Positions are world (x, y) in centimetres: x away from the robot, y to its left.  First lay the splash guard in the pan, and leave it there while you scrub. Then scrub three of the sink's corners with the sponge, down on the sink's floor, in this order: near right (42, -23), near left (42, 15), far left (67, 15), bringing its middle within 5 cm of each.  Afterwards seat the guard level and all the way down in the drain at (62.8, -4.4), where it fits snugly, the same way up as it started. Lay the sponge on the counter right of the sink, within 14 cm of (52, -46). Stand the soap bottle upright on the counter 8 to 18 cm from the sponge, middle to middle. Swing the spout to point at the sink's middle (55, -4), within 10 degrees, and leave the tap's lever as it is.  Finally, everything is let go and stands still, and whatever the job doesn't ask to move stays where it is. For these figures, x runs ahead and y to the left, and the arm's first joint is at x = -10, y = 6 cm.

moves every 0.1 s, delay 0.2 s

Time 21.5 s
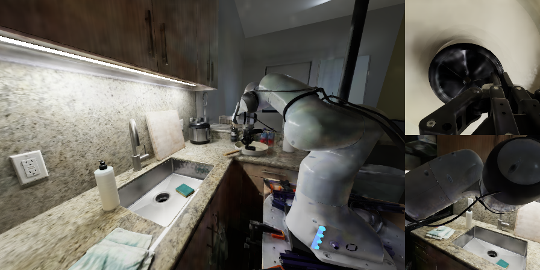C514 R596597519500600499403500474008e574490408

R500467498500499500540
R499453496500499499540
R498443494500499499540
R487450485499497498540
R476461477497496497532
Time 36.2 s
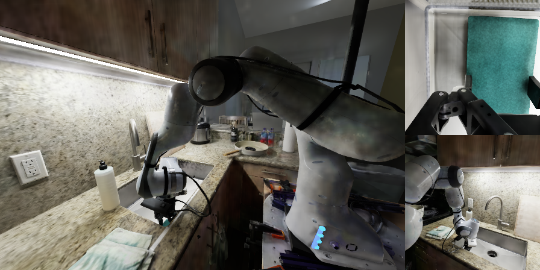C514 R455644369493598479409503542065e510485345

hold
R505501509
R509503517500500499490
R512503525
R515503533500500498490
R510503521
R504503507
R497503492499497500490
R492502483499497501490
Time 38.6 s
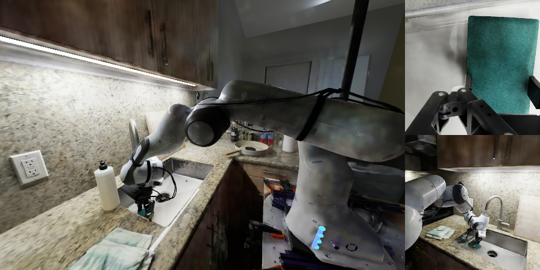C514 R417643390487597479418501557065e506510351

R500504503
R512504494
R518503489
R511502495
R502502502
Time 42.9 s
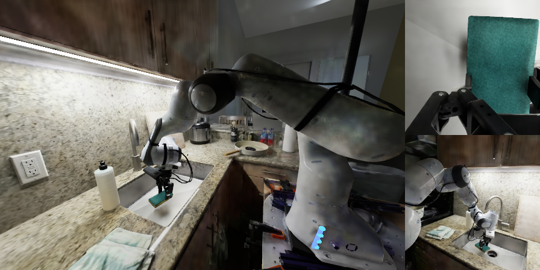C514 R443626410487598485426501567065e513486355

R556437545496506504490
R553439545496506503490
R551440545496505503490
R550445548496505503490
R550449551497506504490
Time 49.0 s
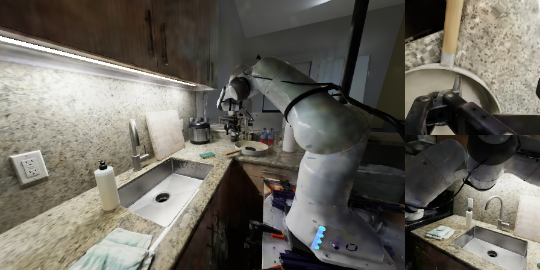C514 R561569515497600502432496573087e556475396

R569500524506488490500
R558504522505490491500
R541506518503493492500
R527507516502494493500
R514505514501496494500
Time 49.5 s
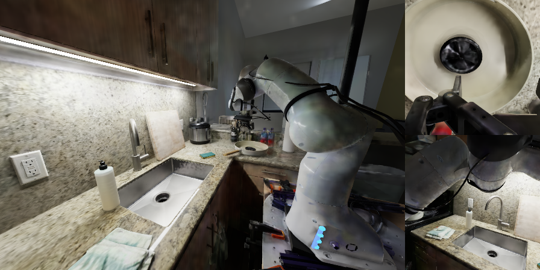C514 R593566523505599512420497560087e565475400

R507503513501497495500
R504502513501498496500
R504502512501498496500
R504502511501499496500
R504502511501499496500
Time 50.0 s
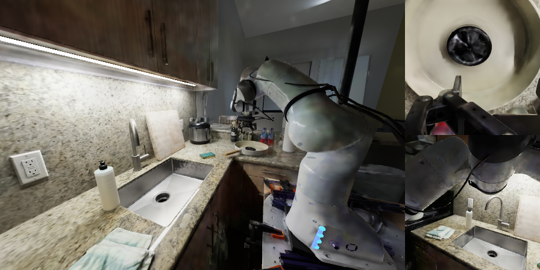C514 R597568524507599513419498558087e567476401

R503502510501499497500
R502501509
R502499506
R501498503
R500498501
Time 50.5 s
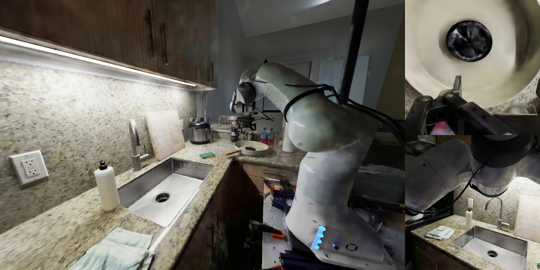C514 R598569526510599514417500557087e567478402

R499498499
R499499498
R499499497
R499500497
R499500497
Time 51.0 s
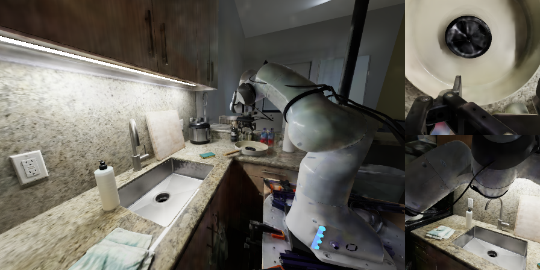C514 R598568528510598515418500557087e567479402

R499500497
R499500497
R499500497
R499505497499500500460
R499511497499500500460
R499527497499500500460
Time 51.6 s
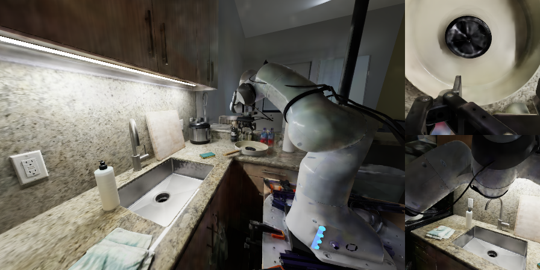C514 R598568528510598515418500557087e567479402

R499542498499500500460
R500553500500500500461
R501558503502500500471
R501554505503500500481
R501548506503500501491
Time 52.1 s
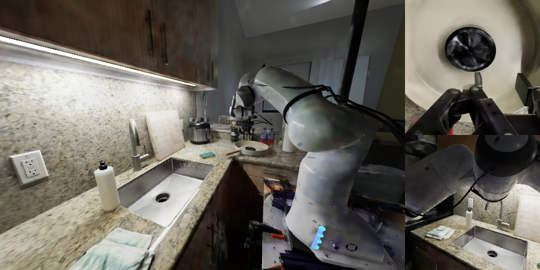C514 R598579525511599512418502557040e567483404

R501537506503500502500
R500528507503500502500
R500519508503500502500
R500514509503500502500
R499509510503500502500
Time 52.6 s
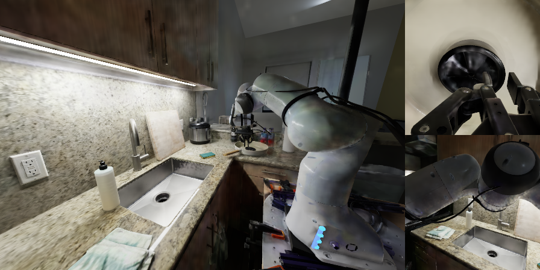C514 R598595524512599511418503557025e566490406

R499505510503500502500
R499503510503500502500
R499502509503500502500
R500503509503500502500
R500503508503500502500
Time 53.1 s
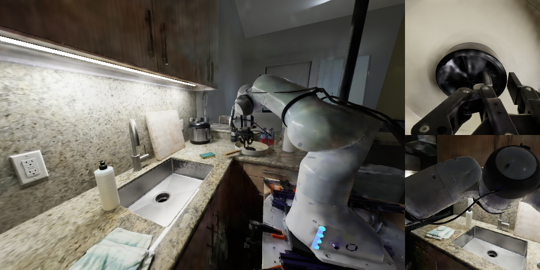C514 R598597524512599511418503557025e566492407

R500503507
R500502505
R500501503
hold
hold
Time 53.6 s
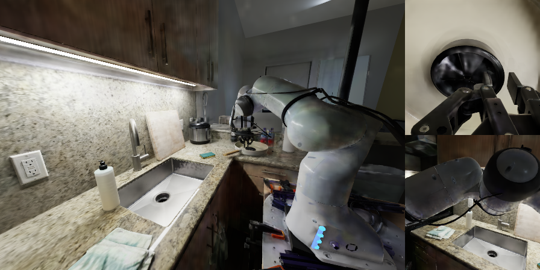C514 R598598526510599514419501558025e567493407

hold
hold
hold
R500500499500500500474
R500500499500500500474
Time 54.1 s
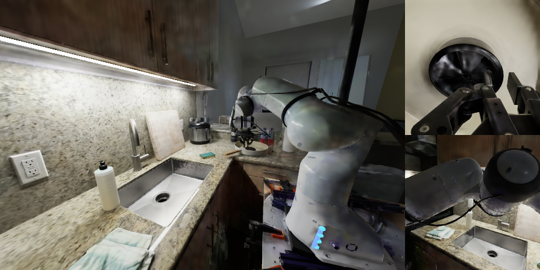C514 R598598527510598514418500557025e567493408

R500500499500500500477
R500500499500500500487
R500500499500500500492
R500500499500500500492
R500500499500500500492
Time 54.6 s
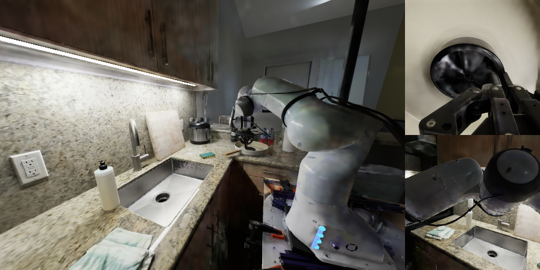C514 R598598527510598514418500557007e567493407

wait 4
R500493499
R500486499
R500467498
R500449498
R497437493499499500492
R492433486497498500492
R478447471496493499492
R465464459496489498492
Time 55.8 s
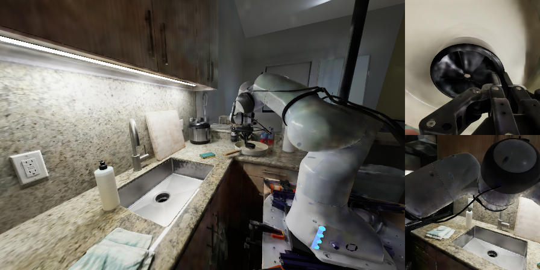C514 R598586530509598518417497556007e567488406

R447483443495483498492
R435494432496479498492
R428498425497476498492
R425498420498474498492
R425496418498473499492
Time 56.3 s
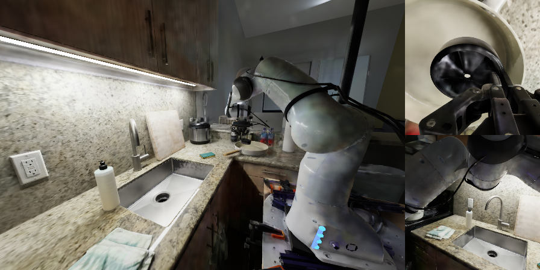C514 R581577519506598517408499540007e560473396

R426495418499472499492
R428493420499472500492
R429493422499472500492
R429493424499472500492
R430493426499472500492
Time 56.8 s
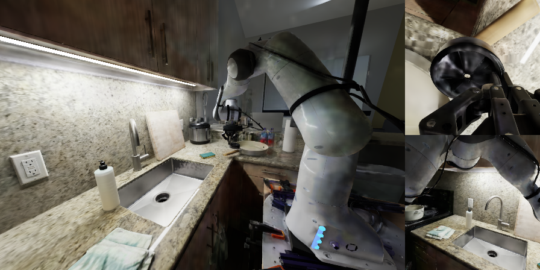C514 R553579497502598518400500510007e552459381

R431493428500473500492
R432493430500473500492
R432494432500473500492
R432494433500473500492
R432495435501473500492
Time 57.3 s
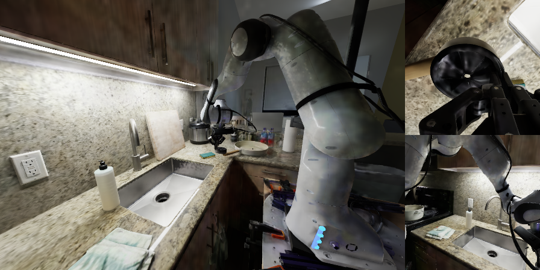C514 R520580469495599516404500471007e550449366

R432496437501473499492
R431501441501474499492
R430506445501474499492
R430516452501476499492
R430525460501478499492
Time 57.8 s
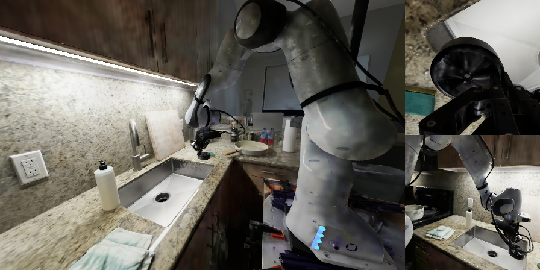C514 R490581443489599513421499439007e548447358

R430537472502481498492
R428546481502483498492
R427556489502486498492
R426562494501487499492
R426566498501489499492
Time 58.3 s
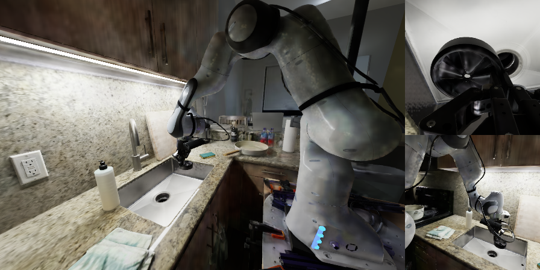C514 R464590425485598509441499419007e538453356

R425568500501489499492
R431566502502491500492
R437564503502492500492
R451560506502494499492
R462556508501496499492
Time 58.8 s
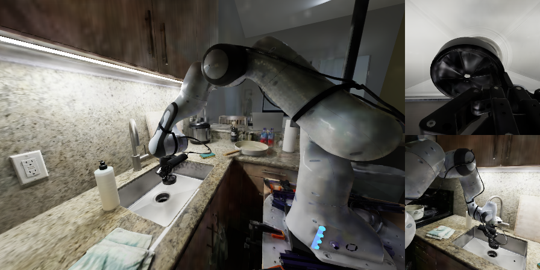C514 R440612419484598507454499411007e521473361

R473553510501497499492
R481551511
R486542510
R490533510
R492520509
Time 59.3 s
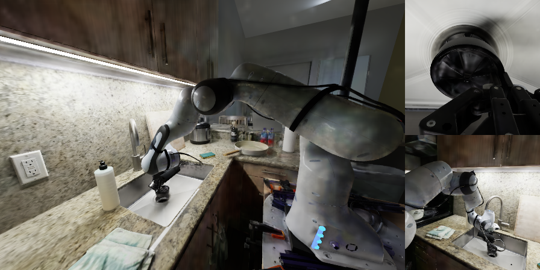C514 R429629418483598507458499409007e513492363

R494510509
R495504508
R497502506
R500502504
R502503502
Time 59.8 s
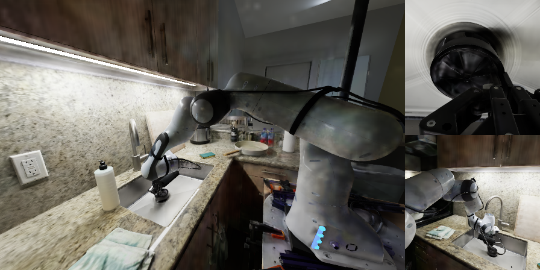C514 R426637420483598507458500409007e512500364

R502503500
R502502499
hold
hold
hold
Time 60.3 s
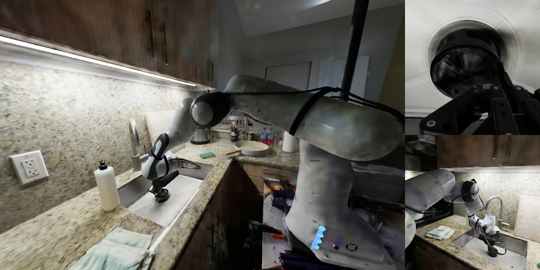C514 R426637421484598507459499409007e512502365

hold
R500502500
R499505501
R499509501
R499512502
R499514502
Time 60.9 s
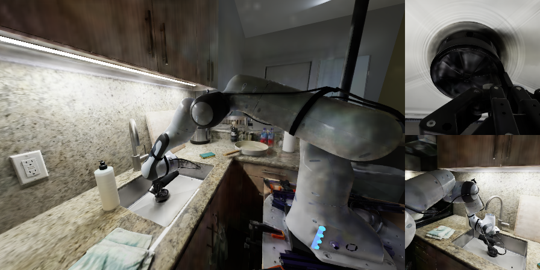C514 R427638421484599507458500409007e512502365

R499515502
R498515502
R498514503
R498513503
R498512503
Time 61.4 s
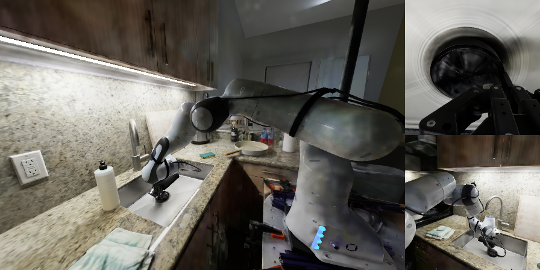C514 R427643420485599507458500409007e511506365

R497508503
R497505503
R497502503
R498501503
R498501503
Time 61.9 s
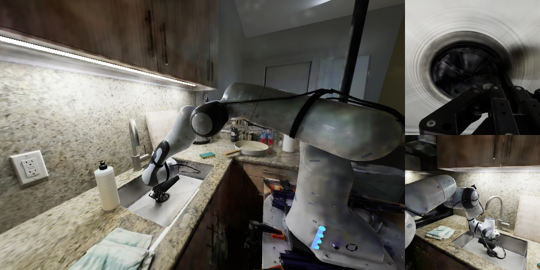C514 R427646420485599507458500409007e511509365

R499501502
hold
hold
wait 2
R499500501501500500514
R499500501501500500510
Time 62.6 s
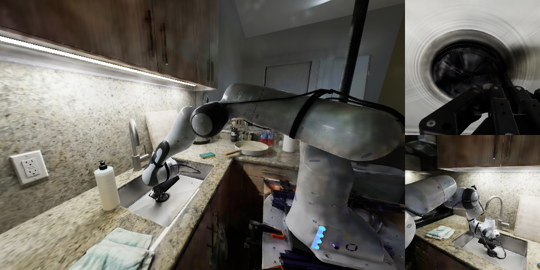C514 R427646421485599507458500409007e511510365

R499500501501500500510
hold
hold
hold
hold
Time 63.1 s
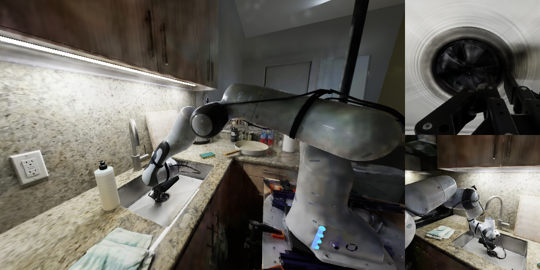C514 R426646421484598507458500409017e511510365

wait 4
R501497500
R501494501
R504494510
R507494519
R509496525
R509499526
R507505519
R504510511
R501514504498497500500
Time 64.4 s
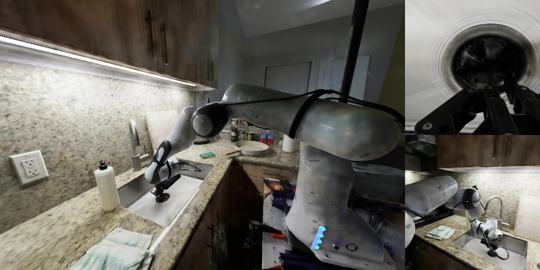C514 R428645428485598509456502410017e512511367

R499516500498497500500
R498515500498497500500
R498514500498498500500
R498509501498498501500
R500500500500500500500
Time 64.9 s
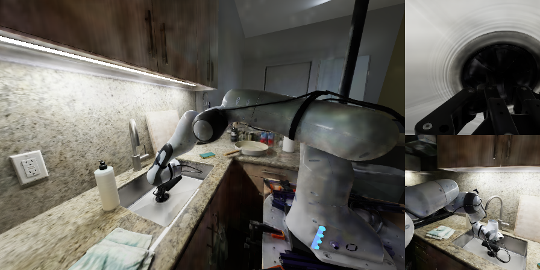C514 R430649430485598510456502410017e513515369

hold
hold
hold
Re500500500
Re500500500
Re500500500
Re500500500
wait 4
R500493500500500500540
R500486500500500500540
R503469495500499501540
R507453490500499502540
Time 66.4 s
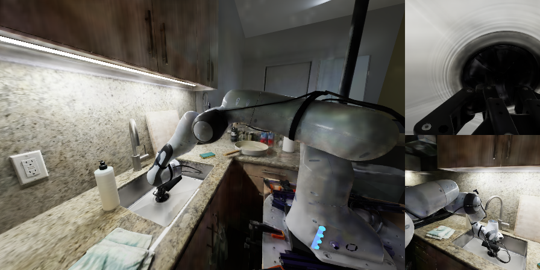C514 R429650430485598510456502410024e513514369

R519434476501497505540
R531421461501495508539
R542413447501492510530
R552408436500491510520
R557409428500490509511
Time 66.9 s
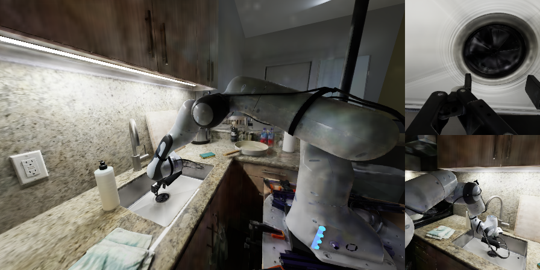C514 R428638430479597514456503410067e513503368

R560413422500490507500
R549416419501490507500
R533414422503490509500
R513414426504490510500
R501417430505490510500
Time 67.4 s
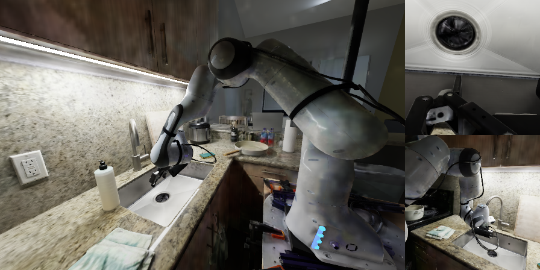C514 R435604407460591514465498407087e528468364

R492421433505491509500
R487423435505492509500
R483429439505494509500
R481434442505495509500
R478451453504496508500
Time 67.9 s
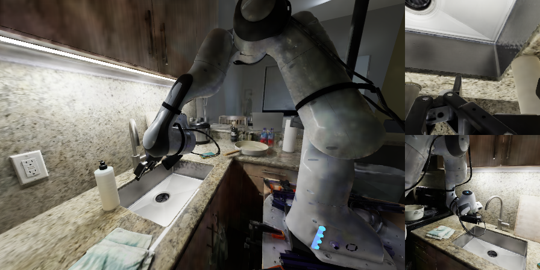C514 R430579383447584512475498403087e538452354

R476465465503497506500
R481481481502499504500
R483489492502500503500
R489494500
R493497503
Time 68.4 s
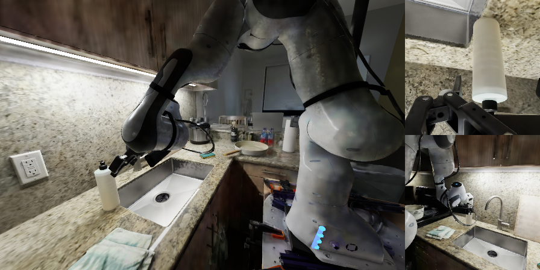C514 R419561363438578511482499402087e541446341

R496499503
R498499503
R498499501
R499498501
hold
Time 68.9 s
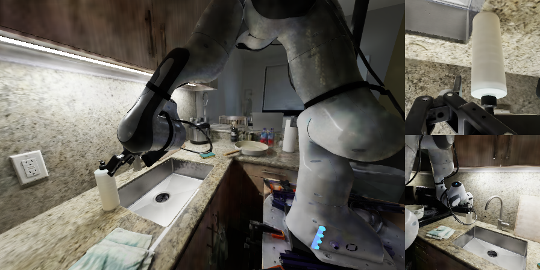C514 R417561363437577512481499402087e540447340

hold
hold
hold
hold
hold
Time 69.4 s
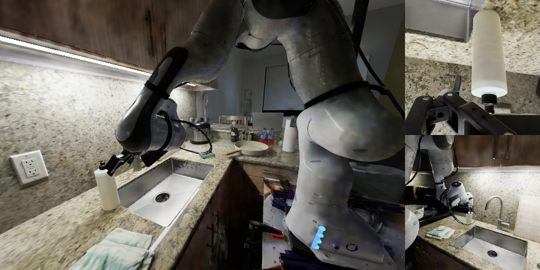C514 R417560363437577512481500402087e540447340

hold
R495503501
R491505502
R478511504
R467517506
R459521507
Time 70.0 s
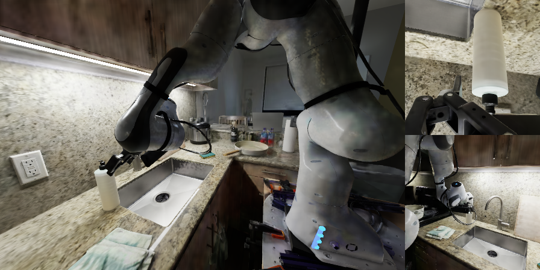C514 R416560364437577513481500402087e538448340

R455524508
R458521507
R462517506
R470512504
R477508502
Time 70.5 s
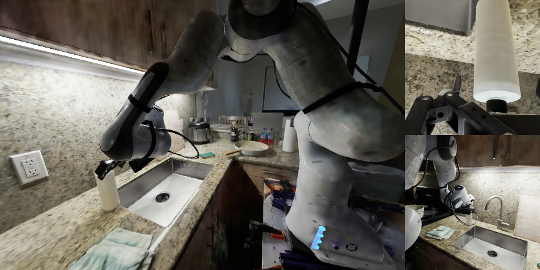C514 R404566366436576514481501402087e530455340

R485505501
R492504500
R496503499
R499503498
R500503498
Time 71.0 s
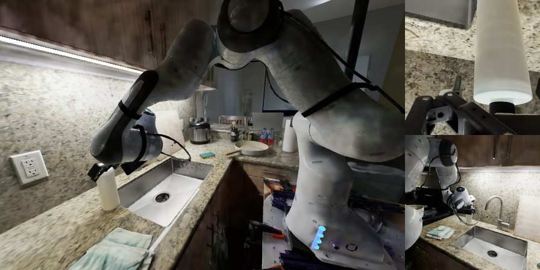C514 R396568368436575514481502402087e524460339

R500503498498500498500
R500502499
hold
hold
hold
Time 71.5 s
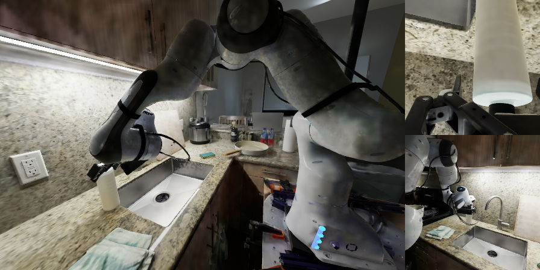C514 R396569368437576513482501402087e524461339

hold
hold
hold
hold
R500500500500500500460
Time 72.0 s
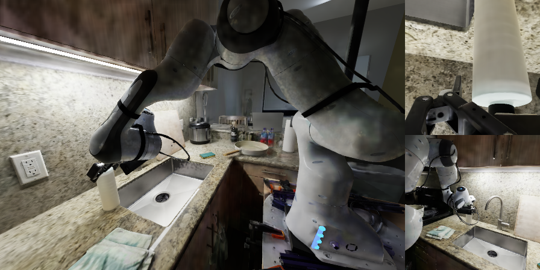C514 R396569367437577512481500402087e524461339

R500500500500500500460
R500500500500500500460
R501500500500500500460
R501500500500500500460
R501500500500500500460
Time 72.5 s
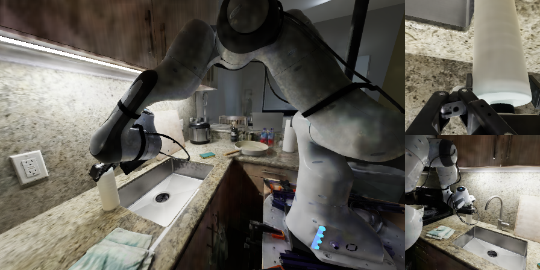C514 R396569367437577512481500402063e524461339

R501500500500500500460
R501500500500500500460
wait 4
R501494500
R501487500
R507473502
R514460504500501500490
R534458510500503500490
